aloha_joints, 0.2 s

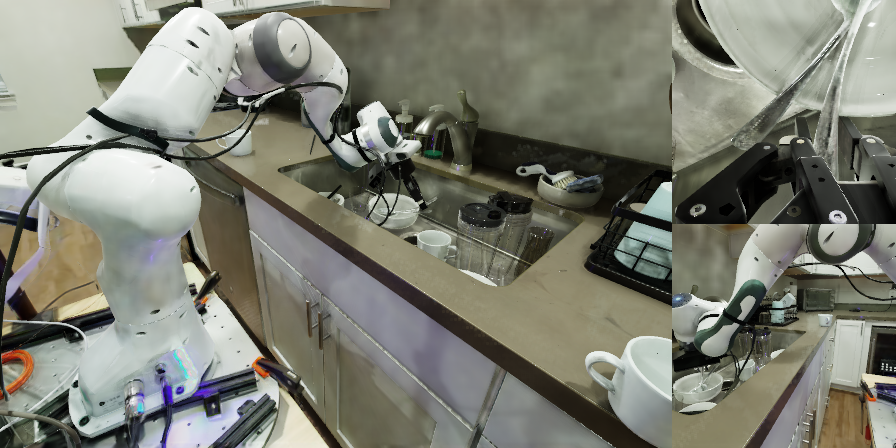R joints 25 50 -19 -85 -28 145 80, 775 51 -109, 33 -44 -83, 70 71 -9, 27. Camera -21 -494 349, 55 67 -50, 77 -63 0
[0.433, 0.869, -0.337, -1.492, -0.496, 2.528, 1.400, 0.30]

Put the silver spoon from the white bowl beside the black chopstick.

[0.418, 0.887, -0.327, -1.469, -0.490, 2.542, 1.390, 0.00]
